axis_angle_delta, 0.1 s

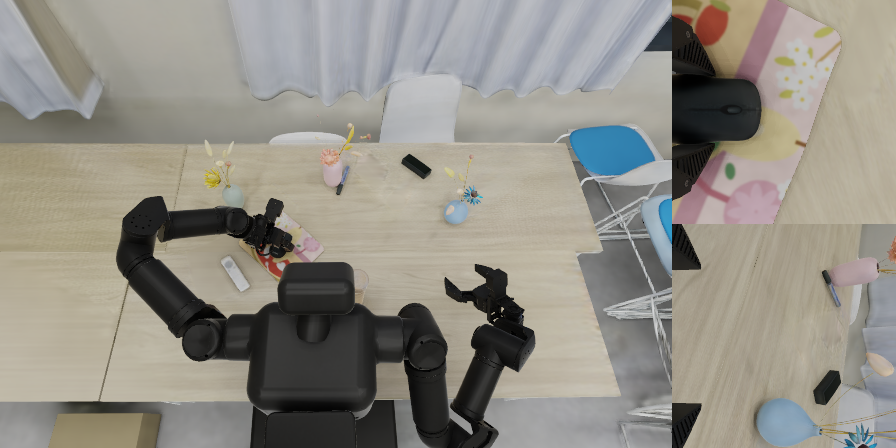R 271 -439 127, 75 35 -57, 41 -91 -3, 108. L 412 153 16, 20 -9 -98, -38 -92 0, 61. Camera -172 -38 1304, 46 -1 -89, 0 -100 1

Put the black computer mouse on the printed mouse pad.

left position: 0.0 0.0 0.0; gripper: 2.1
